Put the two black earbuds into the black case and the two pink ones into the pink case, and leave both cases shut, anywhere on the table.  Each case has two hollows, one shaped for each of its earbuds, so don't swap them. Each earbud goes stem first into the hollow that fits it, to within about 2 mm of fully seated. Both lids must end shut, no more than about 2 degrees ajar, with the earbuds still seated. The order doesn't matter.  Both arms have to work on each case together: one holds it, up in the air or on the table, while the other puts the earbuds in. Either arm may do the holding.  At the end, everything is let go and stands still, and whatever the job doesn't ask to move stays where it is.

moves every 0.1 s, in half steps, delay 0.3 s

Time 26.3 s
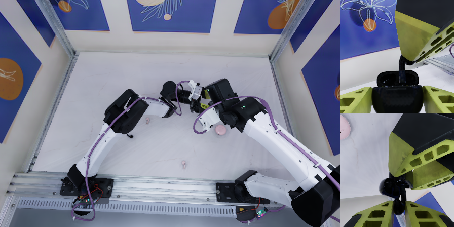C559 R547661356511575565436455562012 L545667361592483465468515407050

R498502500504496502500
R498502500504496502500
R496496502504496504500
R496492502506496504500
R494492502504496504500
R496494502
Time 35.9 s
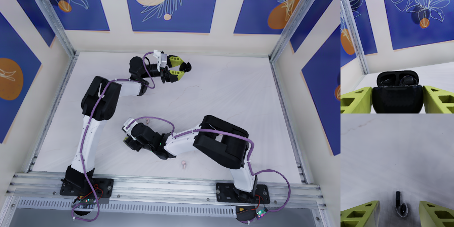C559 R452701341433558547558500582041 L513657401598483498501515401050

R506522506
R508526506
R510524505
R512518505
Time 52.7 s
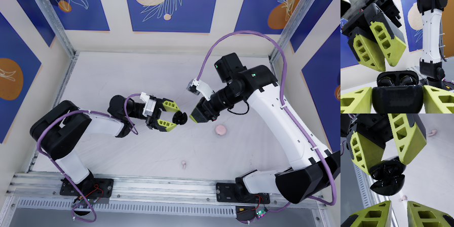C559 R515644332433574498536536586017 L505644332595482473476516404050

R512480493545486512500 L493512518469492516500
R500496494532490508500 L495520518471494516500
R490508499524494507500 L495526516473496515500
R482518501518498503500 L497530516475496515500
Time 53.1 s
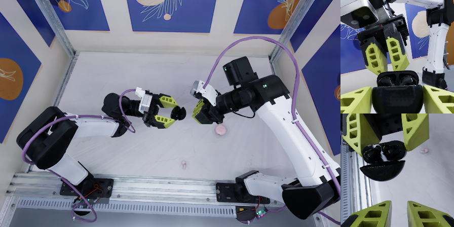C559 R517641332428569508523514596017 L504636332595479477479514403050

R480520501514502503500 L497530516477496515500
R490508505514506501500 L497530514477498515500
R500500508514510501500 L495528514479498515500
R510488507512512501500 L495528512481498513500
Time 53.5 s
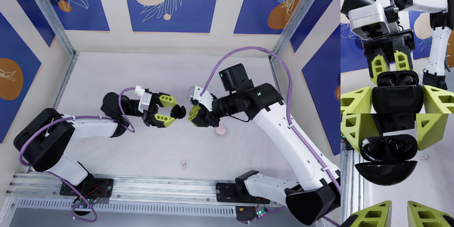C559 R513646332425566508517508598017 L504636332595479479481511403050

R516488505510510499500 L495526510485498511500
R520486503510510499500 L496524506488498509500
R520486499510510497500 L500516504492500506500
R520486499508510498500 L500508502
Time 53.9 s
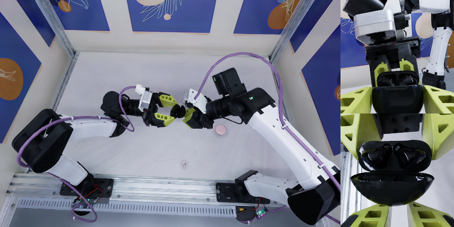C559 R509648332424565508516506598017 L503637334596481480481505402050

R522488497508510498500
R520490497506508498500
R514496499504506498500
R508504502
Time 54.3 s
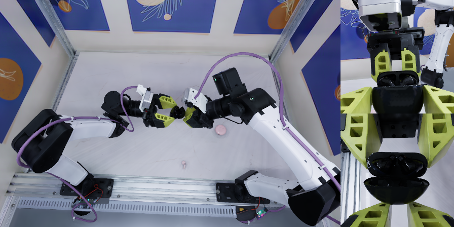C559 R510647333424565511518504598017 L503639334597484482482499402050

R506508500
R504506500
R504504500
R502502498
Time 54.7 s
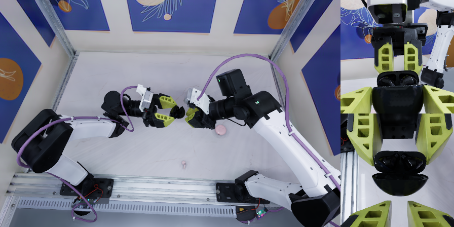C559 R511646332425564514520501598017 L503639334597484482482499402050

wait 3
R492504500496498500483
R484508503494498500483
R478500503494496500500
R474494507494496500500
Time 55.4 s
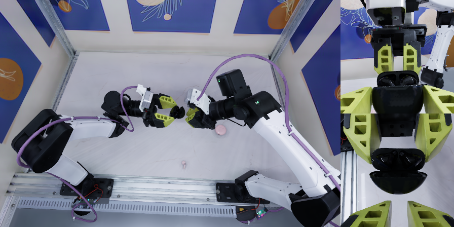C559 R511646332425565515520501598010 L503639334597484482482499402050

R476482507
R478466507
R482456505
R482456503
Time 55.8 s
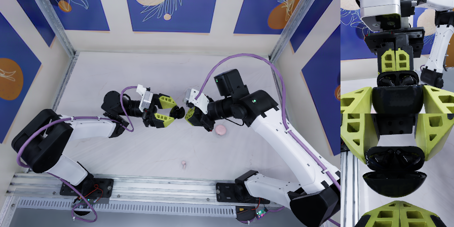C559 R510648333426566512521505598000 L503639334597484481481500402050

R482466503
R478468503
R478476503
R480480503
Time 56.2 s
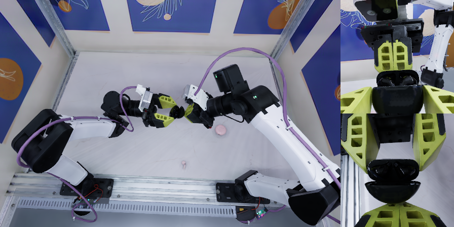C559 R510644334426566513521505598000 L503639334597483481481501402050

R484484503
R486484503
R486484503
R486484503
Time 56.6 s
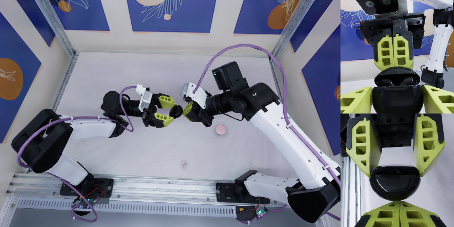C559 R509642333426566512521505598000 L503639334597483482481501402050

R488488503
R494494502
hold
hold
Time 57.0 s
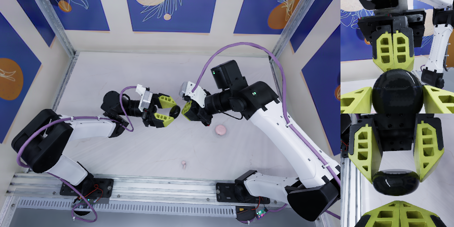C559 R507641334425565512520504598000 L503639334597483482481501402050

hold
hold
R506496498
R512494497
R530482492
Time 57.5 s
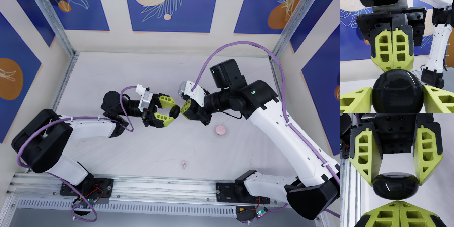C559 R507640334425565512519504598000 L503639334597483482481501402050

R546470490
R553458487 L494522502494492504500
R553452479 L490540505489484511500
R537468474500494502500 L478586509477466525500
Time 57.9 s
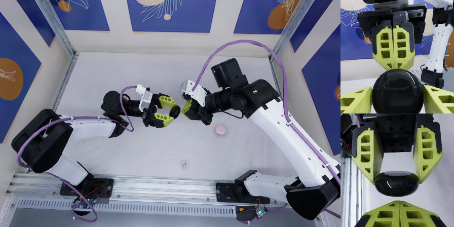C559 R509639334426566512520505598000 L503639334597483482481500402050

R523484475498492502500 L469616514472452537500
R511498477496492500500 L461636518477444551500
R509498482498494502500 L461650522481442563500
R505496488 L461662522486446575500
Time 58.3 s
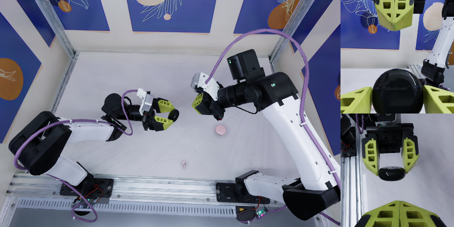C559 R515632334426565515522503598000 L501647335599490490489490401050

R506496492 L457670520488450585500
R504496492 L453664516495460588500
R504496492 L451650515498468586500
R504496492 L455614516506478576500
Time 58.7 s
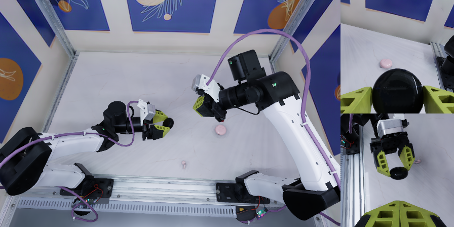C559 R516632333426566513520504598000 L497666337597519515519479404050

R504496494 L465588520511484567500
R502498494 L473574519511490558500
R502498494 L477566515510494548500
R500500496 L483558513510498534500
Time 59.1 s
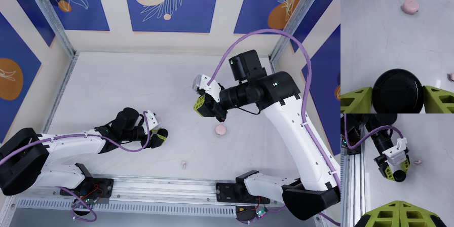C559 R517632332425565512519505598000 L490689337577558527541487410050

L491550512509500522500
R500504500 L501536510509502510500
R500506500 L507524510510502501500
R500506500 L512508509512504495500
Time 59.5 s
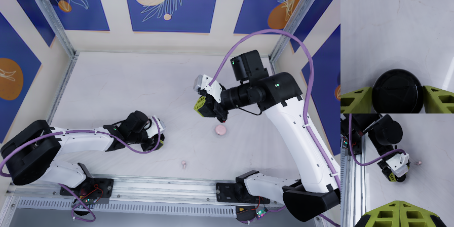C559 R517631332425565512519504598000 L486701338560575529545498411050

R500506500 L510504507512504495500
R500506500 L508504502508504498500
R500504500 L506504500508504498500
L504504500506504498500
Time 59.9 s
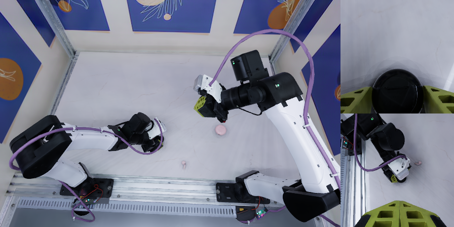C559 R517631332425564512519504598000 L485706339557577530546501411050

L504504498506504498500
L504504498506504498500
L502504498
hold
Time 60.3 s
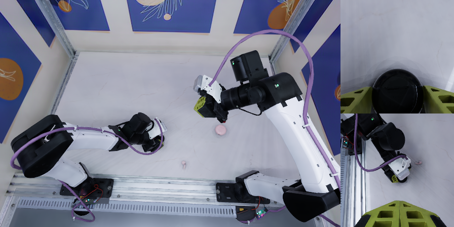C559 R517632332425565512519504598000 L486706339557576531546502411050

hold
L498502498
L498502498
L498502498
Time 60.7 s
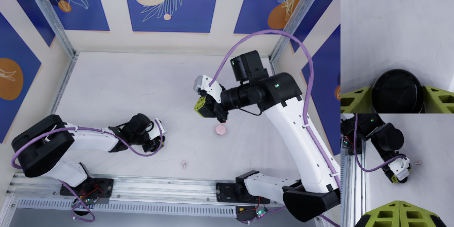C559 R517632332425565512519504598000 L486706339559575532544503411050

L498502498
L498502498
L498502498498500502523
L498502498498500502523
L498502498498500502514
hold
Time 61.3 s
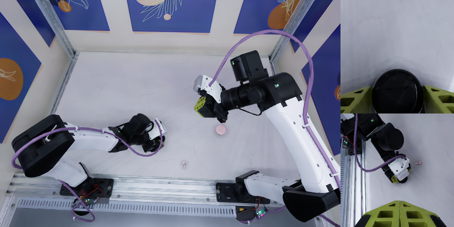C559 R517632332425565512519504598000 L487706339559574532544504410054

hold
hold
L500486500
L502472500
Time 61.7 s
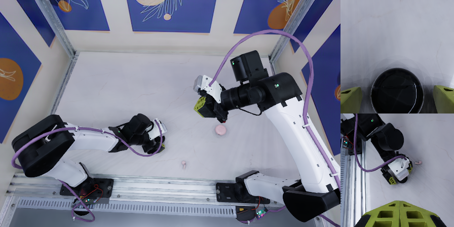C559 R517632332425565512519504598000 L486706339558575532544503410072

R500498502 L508442496498492500500
R500496502 L516416491494486502500
R500490500 L535408480484464505500
R500482500 L543420470472442509500
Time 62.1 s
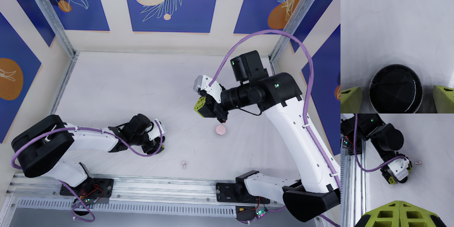C559 R517632332425565512519504598000 L485706338557577530544503410072

R500474502 L540454452459422518500
R498466504 L527482447451408527500
R498466504 L519508445446398533500
R498470504 L515516443446394535500
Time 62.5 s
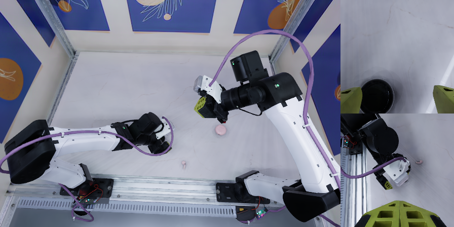C559 R517631331425565511519505598000 L495694333552580530553498415072

R500472504 L511518443450394533500
R500472504 L511518443454398532500
R500476502 L505520446457406530500
R498478502 L503520448459416528500
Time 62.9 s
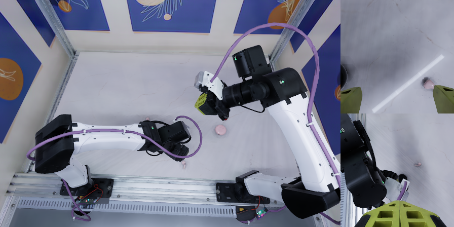C559 R517627331425564512519504598000 L505693323529593524582489444072

R498480502 L497520450463428526500
R498482504 L498518454467438524500
R500486504 L492512462475454519500
R500488504 L490506468481466515500
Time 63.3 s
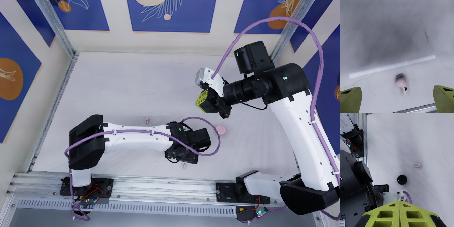C559 R517624331425565512519504598000 L512697316510599513598492483072

R500490504 L485500479487476513500
R498490506 L487496487490484509500
R498492506 L488496491492490508500
R498492506 L488496493494492508500
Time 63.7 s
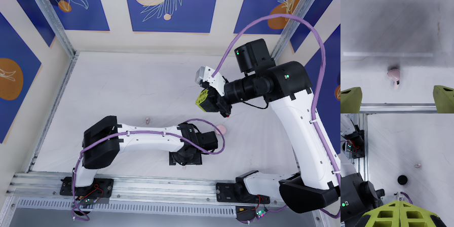C559 R517623331425565512519504598000 L513700312502600504600497504072

R498494506 L488496493494494508500
R500496504 L488496495494494508500
L490498495496496506500
L490500497498496506500
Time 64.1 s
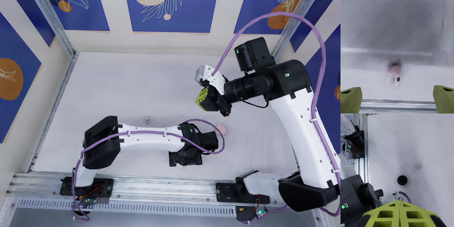C559 R517622332425565512519504598000 L513700311501600502600498507072

L494502498
L498500500
hold
hold
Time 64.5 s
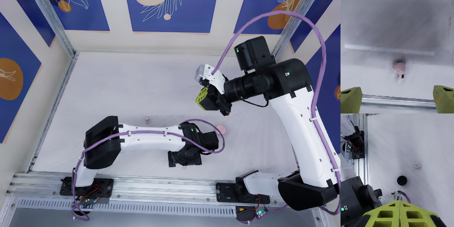C559 R517622332425565512519504598000 L512699310499600501600501509072

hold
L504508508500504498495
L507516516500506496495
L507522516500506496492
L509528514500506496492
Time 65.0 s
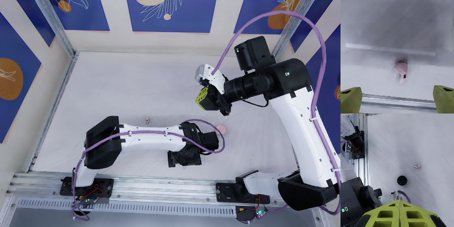C559 R517622332425565512519504598000 L512700310498600501599502510071

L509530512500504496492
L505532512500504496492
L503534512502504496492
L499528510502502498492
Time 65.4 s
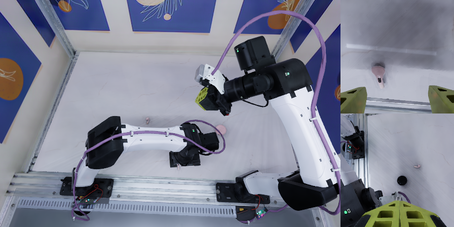C559 R517622332425565512519504598000 L512701310497600500600503508061

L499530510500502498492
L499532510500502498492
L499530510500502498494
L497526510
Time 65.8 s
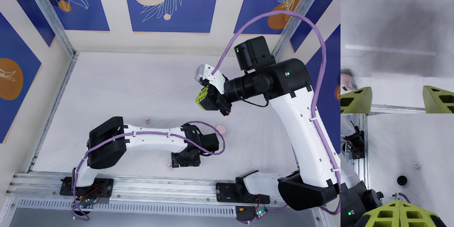C559 R517622332425565512519504598000 L513703310498600500600502508050

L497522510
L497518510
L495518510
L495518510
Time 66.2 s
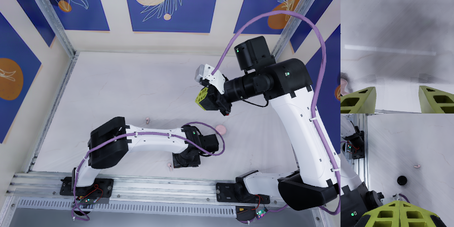C559 R517622332425565512519504598000 L513705310498600500600502508043

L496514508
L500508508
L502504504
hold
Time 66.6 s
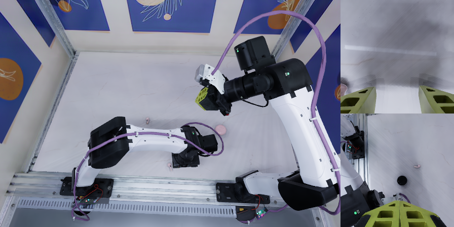C559 R517622332425565512519504598000 L512707311498600500600502508043

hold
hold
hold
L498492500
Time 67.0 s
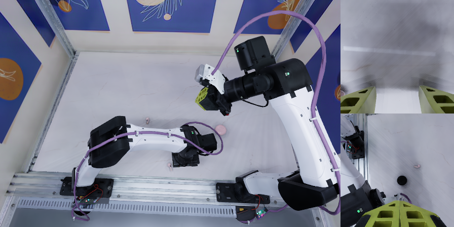C559 R517622332425565512519504598000 L513707311499600501600501507043

L498484500
L492462498500498500500
L486440497500494500500
L461426490500484502500
L445412487502474500500
L433422485502468496500
L425446482502466498500
L435478485500470500500
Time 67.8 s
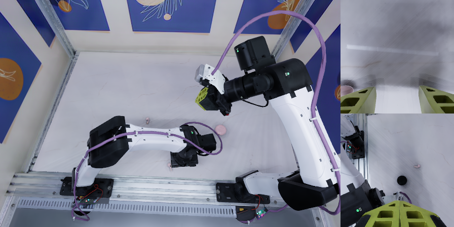C559 R517622332425565512519504598000 L510705311497600500600503509043

L453496490502472498500
L478494497504478494500
L496486500503482490500
L510474503505488486500
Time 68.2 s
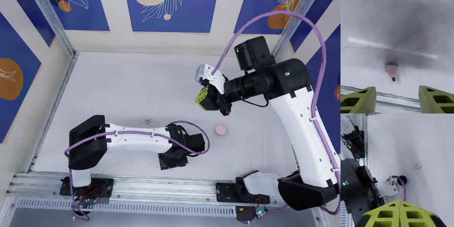C559 R517622332425565512519504598000 L499702308494600499598506521043

L512470505505490486500
L510468503503492488500
L510468503503494490500
L508468504503494490500
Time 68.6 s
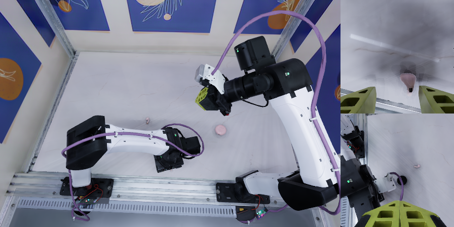C559 R517622332425565512519504598000 L495705307493600499596507527043

L508468504503494490500
L506472504504494492500
L504482502502496496500
L500494502
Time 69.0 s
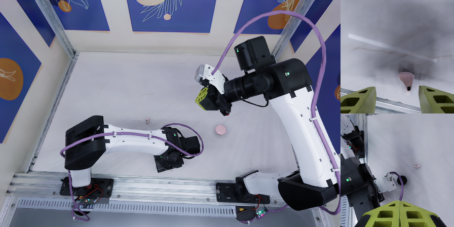C559 R517622332425565512519504598000 L496703307495600499596505528043

hold
hold
hold
hold
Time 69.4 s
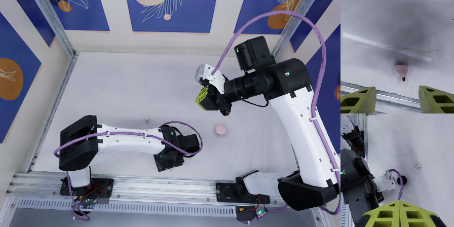C559 R517622332425565512519504598000 L497701308499600500595501530043

L500504504500488502495
L503508510500476502495
L505516512500474502492
L505522512500476502493
L506528506500484502495
L506534504500492502500
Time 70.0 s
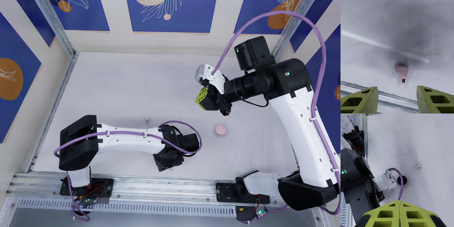C559 R517622332425565512519504598000 L497701308499600500593501536038

L508540502
L506538502
L502540502
L498542500
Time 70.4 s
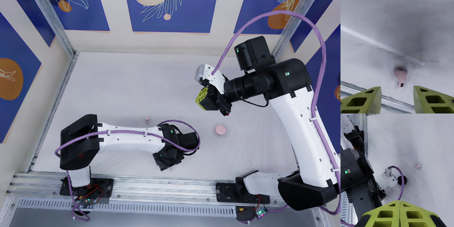C559 R517622332425565512519504598000 L497701309499600500590501543032

L496544500
L494542498
L494536498
L494532498
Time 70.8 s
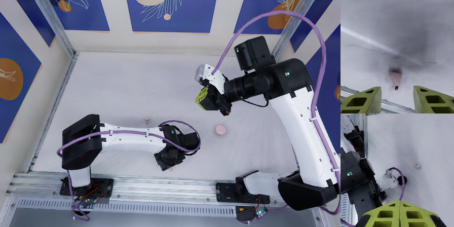C559 R517622332425565512519504598000 L498703310500600500590500544032

L494532498
L494532498
L494526498
L498516500
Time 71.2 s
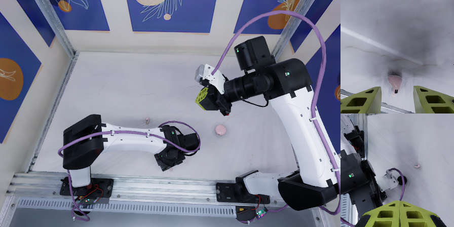C559 R517622332425565512519504598000 L498704310500600500590500544032

L500504500
hold
hold
hold
